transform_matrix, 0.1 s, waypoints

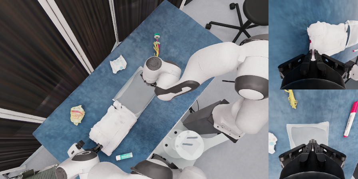R 465 -84 55, 1 0 -100, -100 -3 -1, 1. L 420 386 44, -3 -42 -91, -2 -91 42, 10. Camera 303 217 1210, 17 -18 -97, -74 -67 0
right matrix: 0.029 -1.000 0.010 0.465 -1.000 -0.028 0.003 -0.084 -0.003 -0.010 -1.000 0.055; gripper: 0.001
left matrix: 0.999 -0.016 -0.033 0.420 -0.029 -0.906 -0.423 0.386 -0.024 0.424 -0.906 0.044; gripper: 0.010

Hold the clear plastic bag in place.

right matrix: 0.022 -1.000 -0.002 0.468 -1.000 -0.022 0.001 -0.087 -0.001 0.002 -1.000 0.045; gripper: 0.000
left matrix: 0.999 -0.039 -0.020 0.437 -0.044 -0.907 -0.419 0.470 -0.001 0.420 -0.908 0.035; gripper: 0.000
